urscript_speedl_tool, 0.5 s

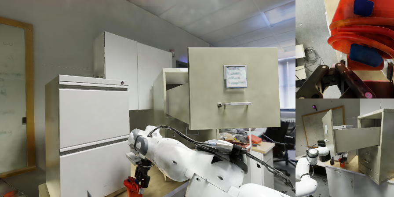R -62 480 790, -26 96 -13, -43 0 90, 58. Camera 555, 0 -2 100, 100 3 0

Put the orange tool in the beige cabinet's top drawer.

speedl(in_tool([0.049, 0.000, -0.066, 0.00, 0.00, 0.00]), a=5)
rq_move(204)
